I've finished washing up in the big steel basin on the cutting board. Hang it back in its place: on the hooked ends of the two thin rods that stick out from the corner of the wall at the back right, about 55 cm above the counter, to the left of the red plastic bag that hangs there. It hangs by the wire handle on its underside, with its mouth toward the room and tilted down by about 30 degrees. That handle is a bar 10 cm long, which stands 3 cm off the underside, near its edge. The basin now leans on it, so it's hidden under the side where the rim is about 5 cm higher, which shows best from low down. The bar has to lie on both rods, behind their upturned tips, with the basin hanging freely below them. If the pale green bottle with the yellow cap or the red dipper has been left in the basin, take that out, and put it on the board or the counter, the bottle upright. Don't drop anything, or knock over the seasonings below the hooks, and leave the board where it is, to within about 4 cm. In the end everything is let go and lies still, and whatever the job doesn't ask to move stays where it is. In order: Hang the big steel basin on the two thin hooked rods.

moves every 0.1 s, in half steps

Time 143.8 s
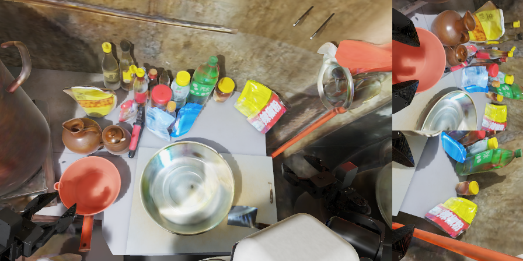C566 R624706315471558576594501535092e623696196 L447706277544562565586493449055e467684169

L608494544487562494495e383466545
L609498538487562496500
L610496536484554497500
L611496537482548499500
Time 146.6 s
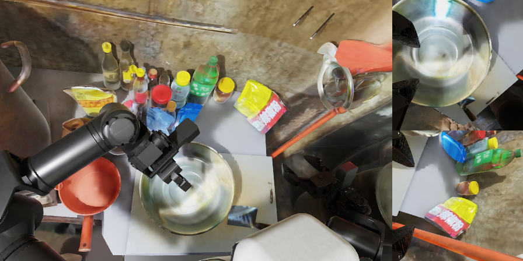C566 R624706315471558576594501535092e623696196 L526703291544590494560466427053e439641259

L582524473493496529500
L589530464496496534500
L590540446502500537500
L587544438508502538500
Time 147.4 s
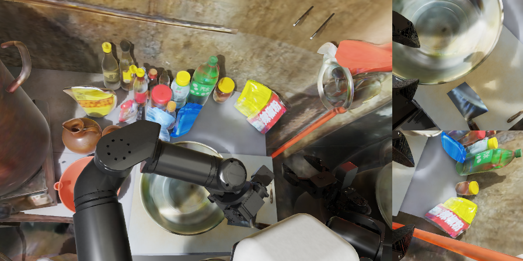C566 R624706315471558576594501535092e623696196 L561719270497600505571505430053e484634284

L531528459513506518500
L521520473506504511500
L508510489503502507500
L503504496e514488500
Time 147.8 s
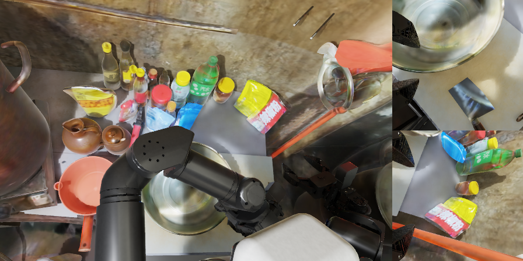C566 R624706315471558576594501535092e623696196 L564722265490599510568514428053e496633285

L500500500e504486501
hold
hold
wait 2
L501518496
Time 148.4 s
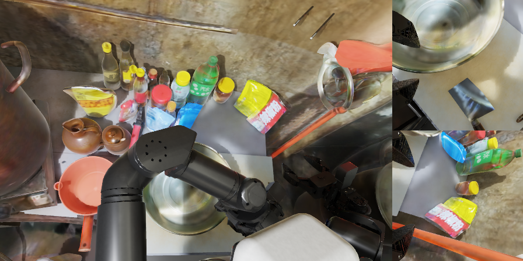C566 R624706315471558576594501535092e623696196 L565723265490599510568514428053e497632285

L501536492
L497558491
L497570495498500498500
L492568499
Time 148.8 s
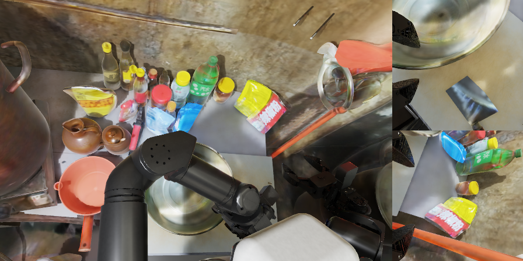C566 R624706315471558576594501535092e623696196 L565734264491599510568513428053e498638284

L492560501
L493542503
L496526501
L498512500500500502460e497520495
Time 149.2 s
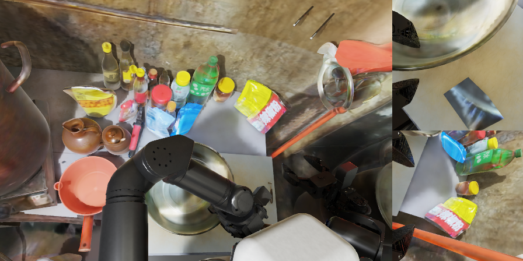C566 R624706315471558576594501535092e623696196 L563741265491599510568514428049e498642283

L500504500500500500460e496516497
L502500500498500500460
L500500502500500500474
L500500500500500500482
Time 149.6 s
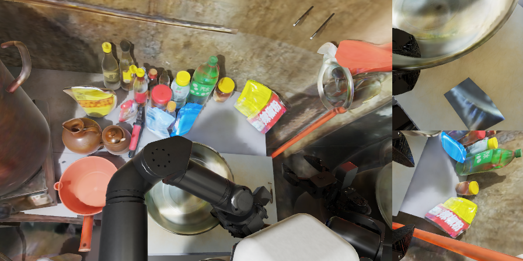C566 R624706315471558576594501535092e623696196 L563741265490599510568514428019e498643283

L500500500500500500482
L500500500500500500482
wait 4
L497478508498494498490
L491458517497490495490
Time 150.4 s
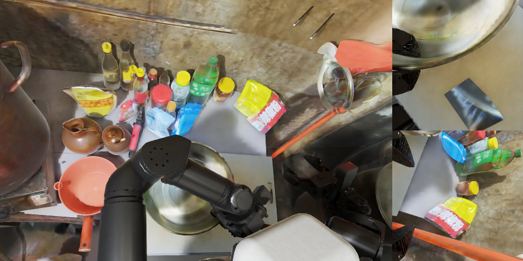C566 R624706315471558576594501535092e623696196 L563739265491599509570512430019e495642283

L485426532495482493490
L479406541493478491490
L480396547494478489490
L481394552496478489490
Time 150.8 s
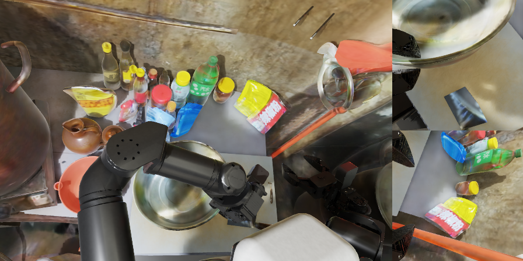C566 R624706315471558576594501535092e623696196 L559721272496600501580503440017e484633284

L492404549496474489490
L502416549497470491490
L508444540501476494490e480464497
L509466530503482496490e490472498
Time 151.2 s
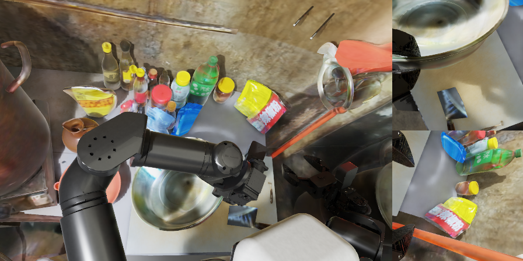C566 R624706315471558576594501535092e623696196 L560708279502600498589497455017e477626283

L504484515500490498490
L499494508
L499496506
L501496504
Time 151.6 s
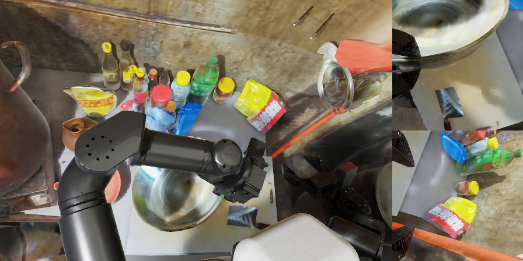C566 R624706315471558576594501535092e623696196 L560707280503600498590497458017e476625283

L501496504
L499496504
L499498504
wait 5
L505492507502496500490
L510484512502490498490
L525470522499476494490
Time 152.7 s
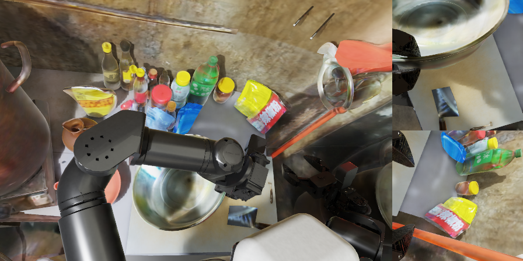C566 R624706315471558576594501535092e623696196 L561704282504600499593496463017e476624283

L534462530497464491490
L543450546498452489490
L548442551498446488490
L553436547497444481490
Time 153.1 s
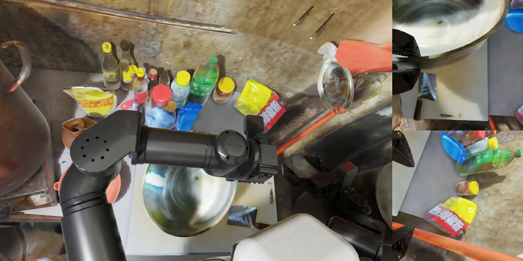C566 R624706315471558576594501535092e623696196 L569694292511599501599489498017e476627283

L551432545500446478490
L539426547505450472490
L533420546507454469490
L516412549512458463490e471534491
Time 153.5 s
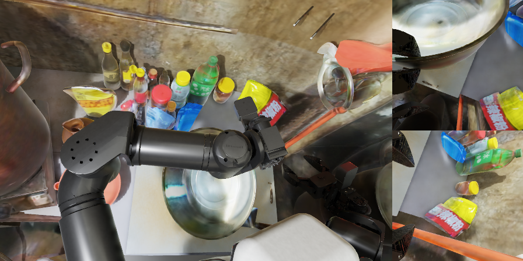C566 R624706315471558576594501535092e623696196 L576679302528595512590470533017e474628282

L506404550517460460490e465546488
L491402541520468455490
L484398538526476454490
L467394539530480452490
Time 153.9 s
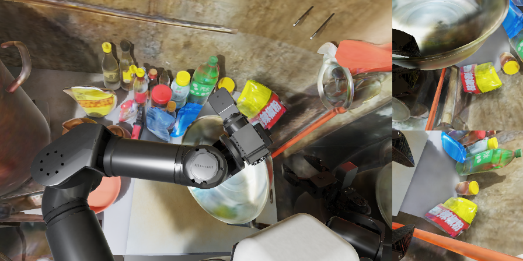C566 R624706315471558576594501535092e623696196 L573659312550579534567439543017e463636278

L460394534533484451490e429562454
L454392535534484453490e438572449
L454392533534484453490
L463386538538484454490
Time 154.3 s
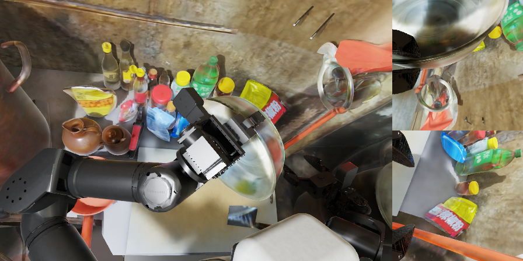C566 R624706315471558576594501535092e623696196 L565638319566549557538413531016e451646269

L468386545540484454490
L489388557540484456490e505550483
L501392565539484458490e532552501
L525418571539488460490
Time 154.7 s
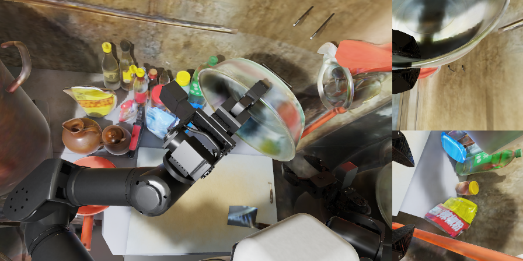C566 R624706315471558576594501535092e623696196 L562619330568515572511401510016e451654265

L533444572538492464490
L537488559527496474490
L535514546519500481490
L526514529514502488490
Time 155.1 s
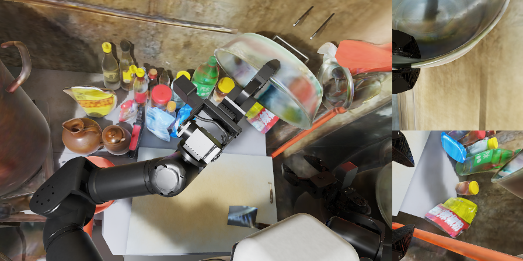C566 R624706315471558576594501535092e623696196 L569615344565486575491401489016e458663265

L515504517510500491490
L508492503507500495490e514516498
L505488495505500497490
L501486494
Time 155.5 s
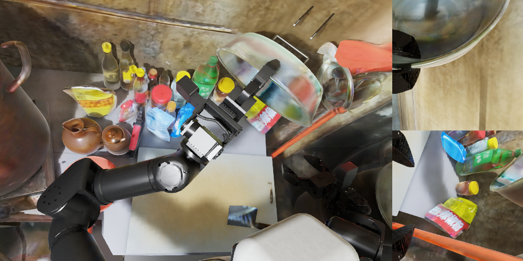C566 R624706315471558576594501535092e623696196 L570617346565484574490401488016e460666264

L499482496505500497490
L501482492505502497490
L501482492505502497490
L501486496
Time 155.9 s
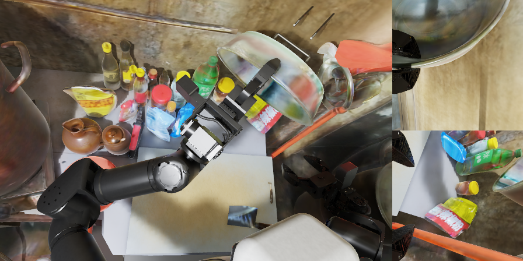C566 R624706315471558576594501535092e623696196 L570615345565483574489401487016e460666264

L501492496
L502494498
L500496498
hold
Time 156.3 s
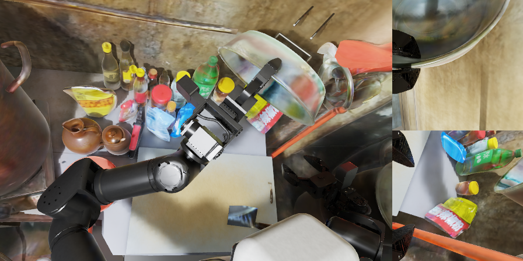C566 R624706315471558576594501535092e623696196 L570615345565482574489402486016e461666265

hold
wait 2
L508500513502498502490
L516502525
L531504544503498507490
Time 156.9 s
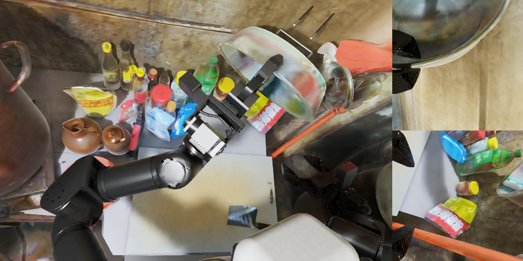C566 R624706315471558576594501535092e623696196 L572615349564482574490402485016e463665267

L543506556505496509490
L543504560505496509490
L540504553503498507490
L535506546e541492521
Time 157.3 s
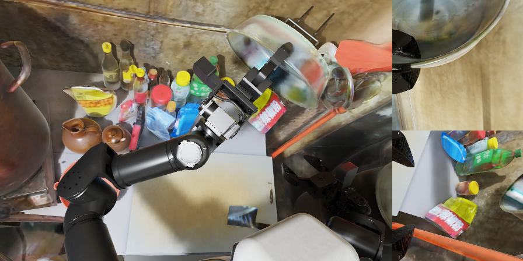C566 R624706315471558576594501535092e623696196 L580615359564483575495402481016e470661272

L532506540e540494517
L527508533
L522508528
L517518519
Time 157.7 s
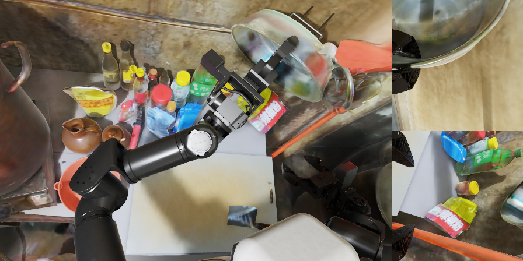C566 R624706315471558576594501535092e623696196 L584616365564483575495402481016e476661274

L514524512
L509526508
L507528505
L504524503
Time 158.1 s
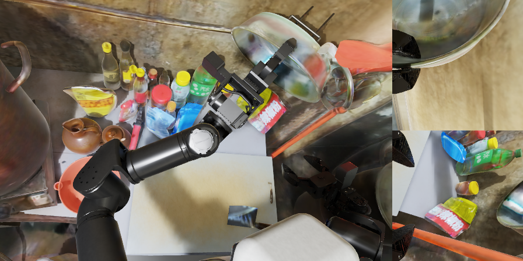C566 R624706315471558576594501535092e623696196 L586620367564483575495402481016e477661274

L502522500
L502518498
L500514500e491492503
L500508500e491490503
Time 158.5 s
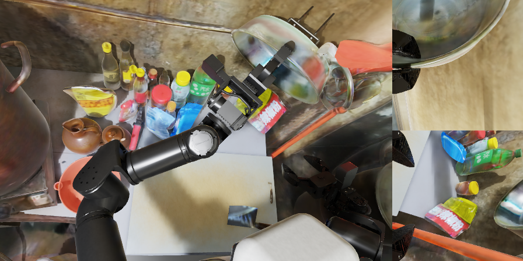C566 R624706315471558576594501535092e623696196 L586622366564482575495402481016e477662274

L500508500
L500508502
L500508502
L500508502
L500508502
L500508502
L500508502
L500506502
L500506502
L500506502
L500506502
L500506500500498502538
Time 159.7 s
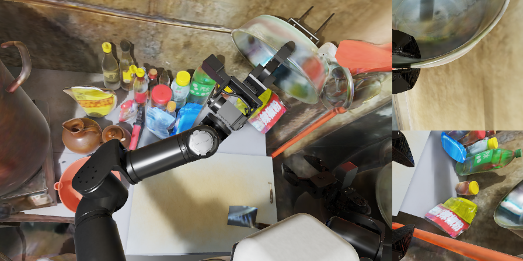C566 R624706315471558576594501535092e623696196 L586622367564482575495402481017e476661274

L500504500500498502538
L500502498500500502533
L502502500500500500515
L500500500
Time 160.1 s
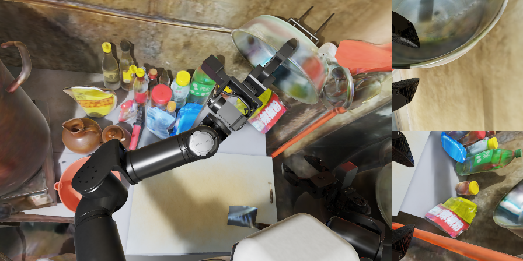C566 R624706315471558576594501535092e623696196 L586623367563483576496402481052e476661274

hold
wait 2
L490504486
L478506472
L457512452
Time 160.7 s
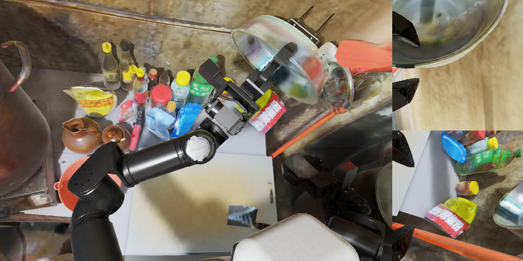C566 R624706315471558576594501535092e623696196 L583623362563483575496402481052e473663272

L443516438
L447516441
L454514448
L467508464
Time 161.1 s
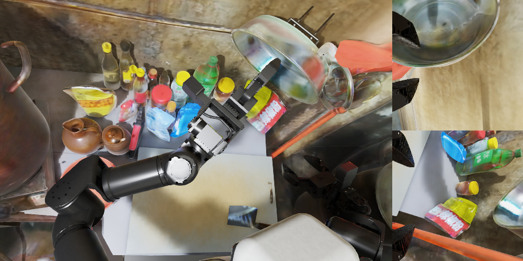C566 R624706315471558576594501535092e623696196 L574626351563483575496402481052e463666265

L477506478
L487502492
L494502499e499510492
Le503508494
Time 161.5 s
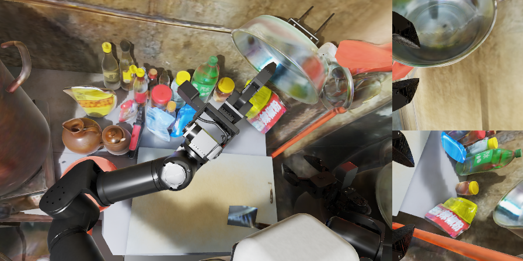C566 R624706315471558576594501535092e623696196 L572626349563483576496402481052e460667263

hold
hold
hold
hold
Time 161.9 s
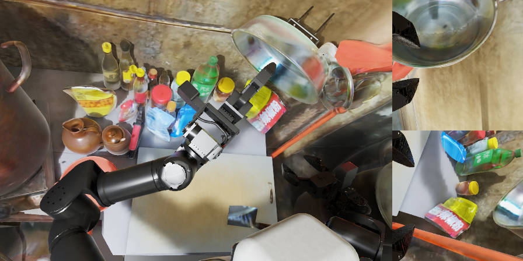C566 R624706315471558576594501535092e623696196 L572627349563483576496402481052e461668263

hold
hold
hold
hold
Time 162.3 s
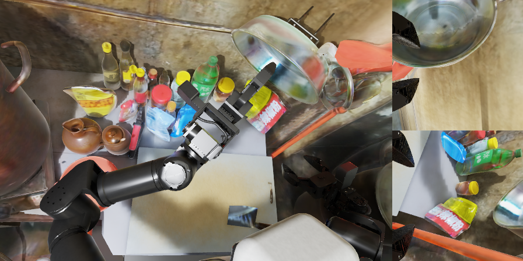C566 R624706315471558576594501535092e623696196 L572627350563483576496402481052e461668263

hold
hold
hold
hold
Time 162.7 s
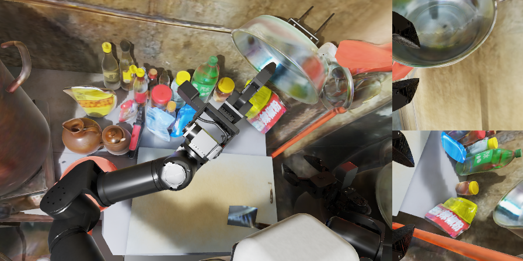C566 R624706315471558576594501535092e623696196 L572627350563483576496402481052e461668263

done
